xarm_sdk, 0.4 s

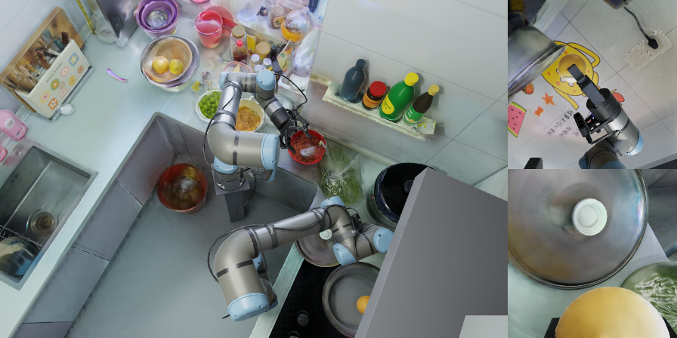R 436 -184 252, -3 34 -94, -29 90 33, 61. L 307 169 329, 39 -92 0, 68 29 67, 88. Camera -15 -418 1824, 7 33 -94, 98 -20 0
right.set_servo_cartesian([436.0, -183.9, 251.6, 160.4, 4.1, -163.4])
right.set_gripper_position(594)
left.set_servo_cartesian([307.2, 168.6, 329.0, 90.0, 47.8, 23.2])
left.set_gripper_position(850)

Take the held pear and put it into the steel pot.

right.set_servo_cartesian([390.6, -373.9, 242.0, 175.4, -0.6, -197.8])
right.set_gripper_position(200)
left.set_servo_cartesian([307.2, 168.8, 328.9, 89.9, 47.9, 23.1])
